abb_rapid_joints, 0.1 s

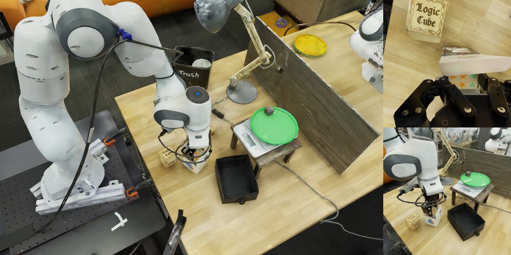R joints 6 18 -17 -150 20 166 39, 406 -106 87, -1 0 -100, 94 34 0, 55. Camera 110 -613 1103, 27 50 -82, 88 -48 0
MoveAbsJ [6.4,17.5,-16.7,-150.2,20.4,166.2,39.4], vmax, fine, tool0;
g_MoveTo 55.2;

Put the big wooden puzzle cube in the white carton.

MoveAbsJ [6.6,17.1,-16.9,-150.6,20.2,166.2,39.7], vmax, fine, tool0;
g_MoveTo 68.4;
